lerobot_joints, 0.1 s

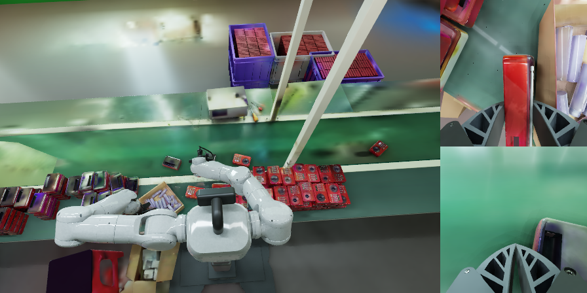R joints -32 -102 -17 -34 118 4 -46, 554 95 16, 64 0 -77, 0 -100 0, 0. L joints 97 14 -43 -115 -146 15 32, 181 428 62, -1 0 -100, 61 -79 -1, 33. Camera -190 -9 1378, 52 -2 -85, -6 -100 -2
{"right_j1.pos": -31.9, "right_j2.pos": -102.5, "right_j3.pos": -17.3, "right_j4.pos": -33.8, "right_j5.pos": 117.6, "right_j6.pos": 4.4, "right_j7.pos": -45.5, "right_grip.pos": 0, "left_j1.pos": 97.4, "left_j2.pos": 14.2, "left_j3.pos": -43.4, "left_j4.pos": -115.3, "left_j5.pos": -146.2, "left_j6.pos": 14.7, "left_j7.pos": 31.9, "left_grip.pos": 37}

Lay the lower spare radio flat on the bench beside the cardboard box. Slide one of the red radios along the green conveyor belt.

{"right_j1.pos": -30.9, "right_j2.pos": -96.8, "right_j3.pos": -17.5, "right_j4.pos": -41.2, "right_j5.pos": 117.1, "right_j6.pos": 2.9, "right_j7.pos": -46.8, "right_grip.pos": 0, "left_j1.pos": 96.4, "left_j2.pos": 18.3, "left_j3.pos": -43.1, "left_j4.pos": -117.5, "left_j5.pos": -148.5, "left_j6.pos": 15.2, "left_j7.pos": 30.8, "left_grip.pos": 22}
